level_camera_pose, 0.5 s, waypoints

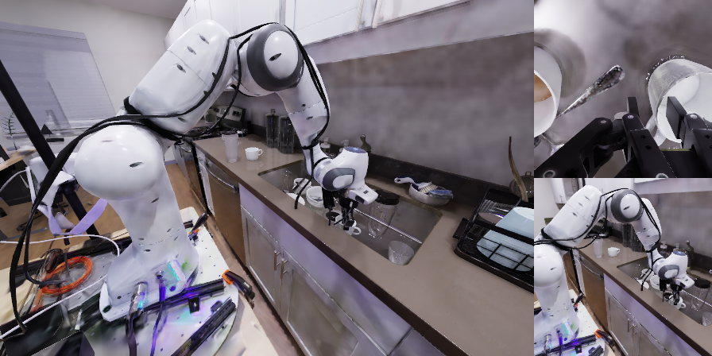R 334 515 554, 11 99 4, 21 -6 98, 32. Camera 412, -1 45 89, 100 1 0
R583629389511599504521494598032

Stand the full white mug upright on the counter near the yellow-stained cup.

R587639391511599505521493597032
